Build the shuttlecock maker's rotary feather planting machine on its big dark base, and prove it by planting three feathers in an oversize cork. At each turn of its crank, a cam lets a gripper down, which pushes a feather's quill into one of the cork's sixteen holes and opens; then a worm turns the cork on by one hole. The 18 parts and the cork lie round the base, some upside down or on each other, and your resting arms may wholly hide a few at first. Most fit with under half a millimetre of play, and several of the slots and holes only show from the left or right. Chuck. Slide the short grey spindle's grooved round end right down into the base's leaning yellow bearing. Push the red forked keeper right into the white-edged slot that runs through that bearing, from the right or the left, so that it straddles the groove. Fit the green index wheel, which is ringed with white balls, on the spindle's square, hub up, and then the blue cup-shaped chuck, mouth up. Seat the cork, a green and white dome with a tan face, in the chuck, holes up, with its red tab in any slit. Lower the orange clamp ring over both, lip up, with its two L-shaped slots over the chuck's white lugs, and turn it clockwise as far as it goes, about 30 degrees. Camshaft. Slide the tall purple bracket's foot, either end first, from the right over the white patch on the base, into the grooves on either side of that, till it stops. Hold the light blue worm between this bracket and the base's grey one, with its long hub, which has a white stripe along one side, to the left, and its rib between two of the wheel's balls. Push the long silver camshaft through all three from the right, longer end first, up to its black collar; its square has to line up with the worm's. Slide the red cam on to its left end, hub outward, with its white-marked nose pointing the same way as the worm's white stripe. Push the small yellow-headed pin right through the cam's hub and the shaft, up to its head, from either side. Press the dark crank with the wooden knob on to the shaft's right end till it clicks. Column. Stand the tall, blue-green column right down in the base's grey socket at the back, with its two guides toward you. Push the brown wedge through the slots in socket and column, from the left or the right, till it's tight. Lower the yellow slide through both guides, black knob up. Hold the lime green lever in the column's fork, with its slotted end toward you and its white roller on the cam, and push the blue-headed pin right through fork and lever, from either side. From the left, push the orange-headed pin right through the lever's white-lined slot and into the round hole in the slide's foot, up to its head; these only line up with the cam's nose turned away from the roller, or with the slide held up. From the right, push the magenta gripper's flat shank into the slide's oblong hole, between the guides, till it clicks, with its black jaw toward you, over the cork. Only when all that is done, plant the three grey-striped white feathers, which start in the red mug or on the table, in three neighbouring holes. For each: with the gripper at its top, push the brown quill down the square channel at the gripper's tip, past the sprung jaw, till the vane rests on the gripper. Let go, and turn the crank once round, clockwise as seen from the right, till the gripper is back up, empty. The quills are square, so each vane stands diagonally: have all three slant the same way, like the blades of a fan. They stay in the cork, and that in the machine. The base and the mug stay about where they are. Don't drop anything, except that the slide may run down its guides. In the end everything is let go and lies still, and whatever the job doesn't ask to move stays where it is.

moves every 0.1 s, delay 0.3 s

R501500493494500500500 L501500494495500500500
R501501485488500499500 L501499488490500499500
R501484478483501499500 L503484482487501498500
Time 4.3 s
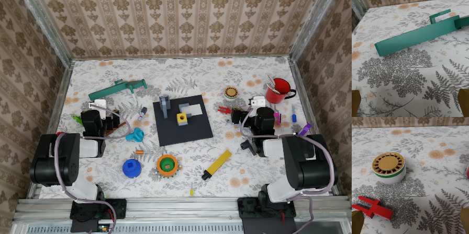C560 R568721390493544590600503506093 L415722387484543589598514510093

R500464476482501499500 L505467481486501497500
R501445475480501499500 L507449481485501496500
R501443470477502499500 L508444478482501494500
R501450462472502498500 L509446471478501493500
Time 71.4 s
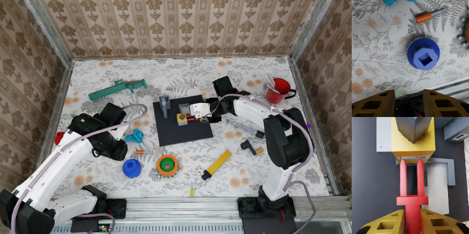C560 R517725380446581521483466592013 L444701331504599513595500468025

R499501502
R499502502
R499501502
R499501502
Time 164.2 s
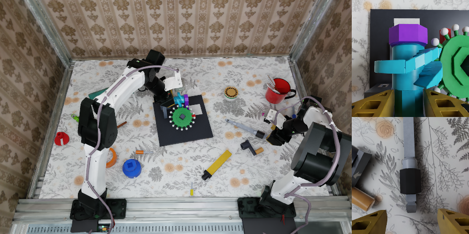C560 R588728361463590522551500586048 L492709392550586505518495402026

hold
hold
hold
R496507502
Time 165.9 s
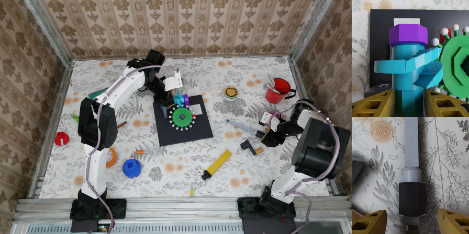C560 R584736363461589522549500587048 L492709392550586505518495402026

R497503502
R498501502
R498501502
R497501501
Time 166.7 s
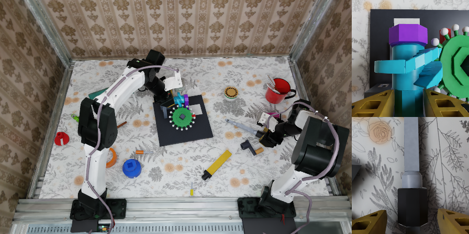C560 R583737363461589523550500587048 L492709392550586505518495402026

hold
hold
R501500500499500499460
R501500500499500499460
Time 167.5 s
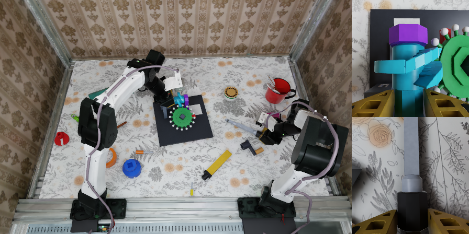C560 R582738364460589522551501586027 L492709392550586505518495402026

hold
hold
hold
hold
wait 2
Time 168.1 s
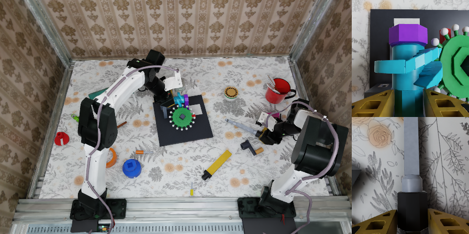C560 R582738364460589522551501586027 L492709392550586505518495402026

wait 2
R500489497500499500490
R498479496499498501490
R494471509506493500490
R490465524513488500490
R484463538520484500490
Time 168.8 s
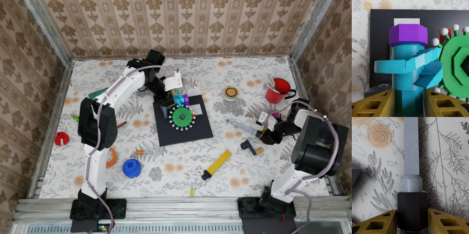C560 R583737364461590521551502586027 L492709392550586505518495402026

R481463545524482501490
R483471534520486502490
R481473535522485504490
R478472540524483504490
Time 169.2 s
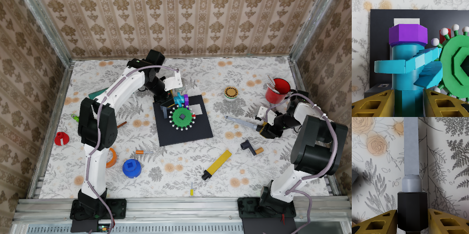C560 R582731369463590522542495591027 L492709392550586505518495402026

R473468547527480505490
R470467552529478505490
R469468550529478505490
R468469547528478505490
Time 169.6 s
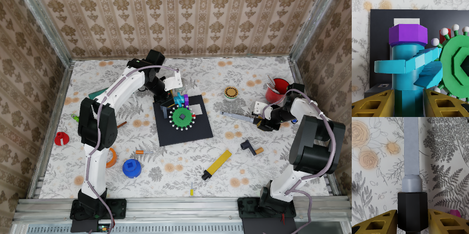C560 R578727376462589527529484594027 L492709392550586505518495402026

R466468545529478505490
R464467545530478505490
R462467543530478505490
R463467541528479506490
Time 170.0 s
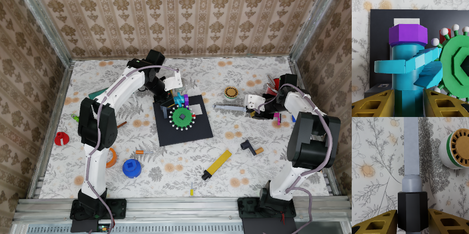C560 R571723387457583535511466594027 L492709392550586505518495402026

R470469534524483506490
R472472528521486506490
R473475522519488506490
R472477520517488506490
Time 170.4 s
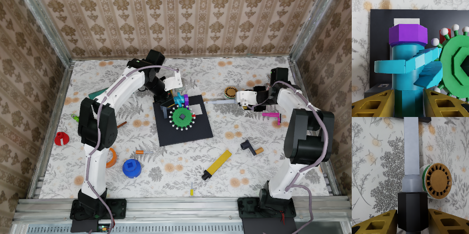C560 R563719396451577541495451587027 L492709392550586505518495402026

R474478518516489507490
R477479515513491507490
R479478512512493507490
R480478510511494507490
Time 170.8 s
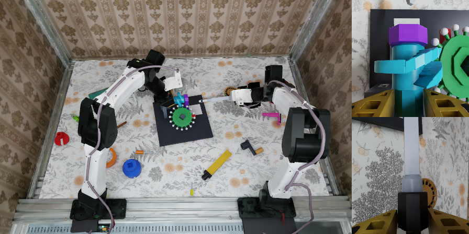C560 R557718400449574543488444582027 L492709392550586505518495402026

R480479508510494507490
R481480507509495507490
R483480506509496507490
R486480507509497507490
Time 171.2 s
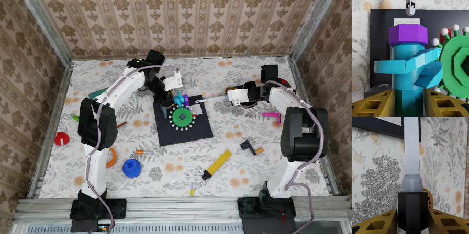C560 R554718400447573543485442580027 L492709392550586505518495402026

R489481507508497507490
R491481506508497507490
R491482506508497507490
R491482506508497507490
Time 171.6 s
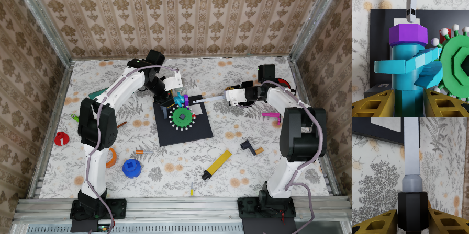C560 R551718400446572543484441579027 L492709392550586505518495402026

R491482505507497507490
R492485502506497506490
R494488500504498505490
R497490499503499503490
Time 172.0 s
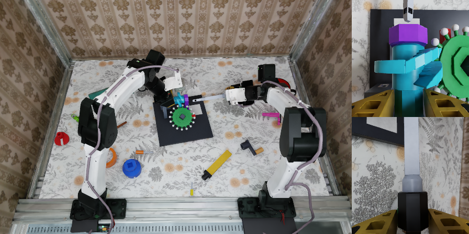C560 R551716402445571545485439578027 L492709392550586505518495402026

R499492500
R500495501
hold
R502502500
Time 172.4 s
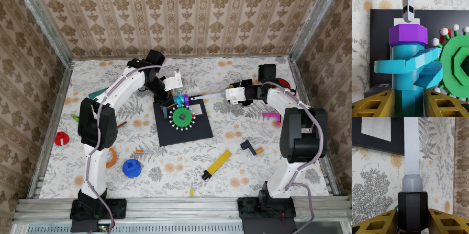C560 R549714402441566546486435575027 L492709392550586505518495402026

R502502500
R502502499
R501502499
R501502499
R501502499
R502502500
R501502499
R501502499
R501502499
R501502500
R498501500
R495501500499501499490
R493501500
R491501500
R489500500
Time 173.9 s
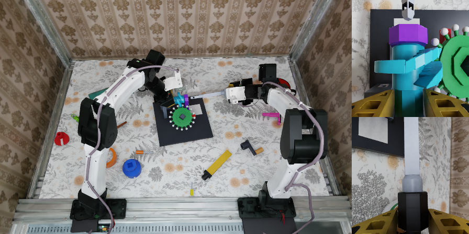C560 R549713402440565547487434574027 L492709392550586505518495402026

R491499500
R491498501
R491497502
R491496503503502499490
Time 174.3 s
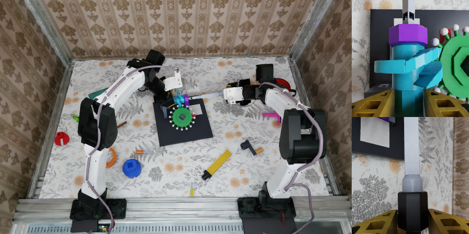C560 R546713401440566545487436576027 L492709392550586505518495402026

R491495503503502499490
R491495503503501499490
R492495504503501499490
R492495504504501499490
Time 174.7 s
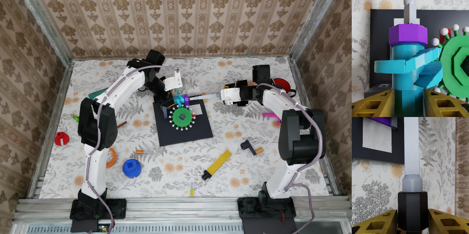C560 R544714400441567545487437577027 L492709392550586505518495402026

R491495504504501499490
R490495503504501499490
R490496503503500499490
R489496502503500499490
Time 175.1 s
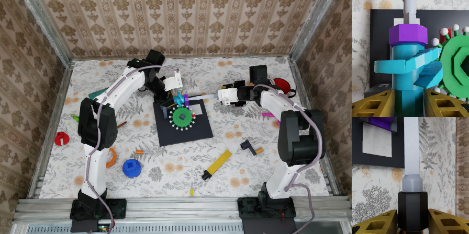C560 R541714400441567545487437577027 L492709392550586505518495402026

R491497503503501499490
R490497502503500499490
R490497502
R491496502503500499490
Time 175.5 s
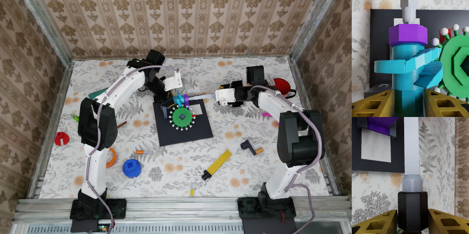C560 R539714400441567545487437576027 L492709392550586505518495402026

R491497501
R492497501
R494497501
R495497502
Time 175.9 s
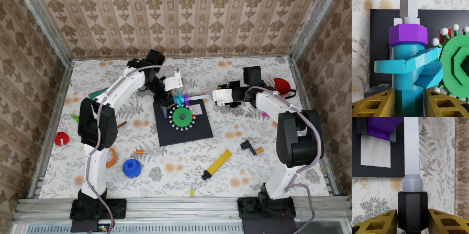C560 R536714399441567545487437576027 L492709392550586505518495402026

R497497502
R497498502
R497497503
R497497502
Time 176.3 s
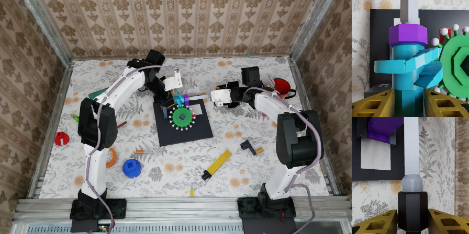C560 R535714399441566546488437576027 L492709392550586505518495402026

R498497502
R500498502
R501498502
R501498502
R501498502
